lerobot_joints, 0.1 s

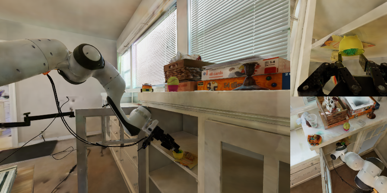R joints 24 61 -25 -86 -65 143 131, 749 -84 54, 39 -73 -56, 88 47 0, 45. Camera 176 -477 388, 65 76 -4, 76 -65 -2
{"j1.pos": 23.6, "j2.pos": 61.0, "j3.pos": -25.3, "j4.pos": -86.2, "j5.pos": -65.0, "j6.pos": 143.2, "j7.pos": 131.0, "grip.pos": 51}

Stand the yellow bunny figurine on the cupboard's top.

{"j1.pos": 24.7, "j2.pos": 58.9, "j3.pos": -25.8, "j4.pos": -88.8, "j5.pos": -66.0, "j6.pos": 143.6, "j7.pos": 131.5, "grip.pos": 50}
